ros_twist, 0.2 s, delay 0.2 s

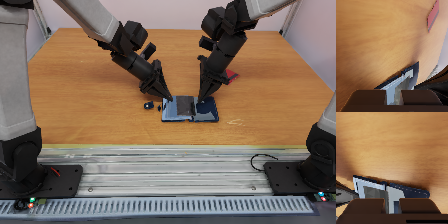R 230 -84 40, 0 37 -93, -6 -93 -37, 0. L 246 4 30, -7 -76 -64, 2 -64 77, 0. Camera -196 31 425, 70 -3 -71, -3 -100 2

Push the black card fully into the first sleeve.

right_twist: {linear: {x: 0.002, y: 0.002, z: 0.001}, angular: {x: 0.00, y: 0.00, z: 0.00}}
right_gripper: {position: 0.000}
left_twist: {linear: {x: 0.000, y: 0.000, z: 0.000}, angular: {x: 0.00, y: 0.00, z: 0.00}}
left_gripper: {position: 0.000}
